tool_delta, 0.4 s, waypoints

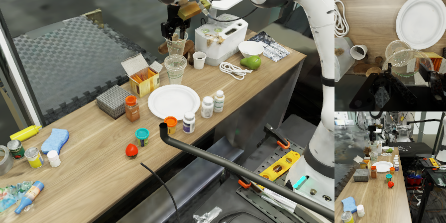R 32 687 1103, 0 100 0, -74 0 -68, 57. Camera 912, 0 70 71, 100 0 0

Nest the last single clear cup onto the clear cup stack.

R487498563500499500501
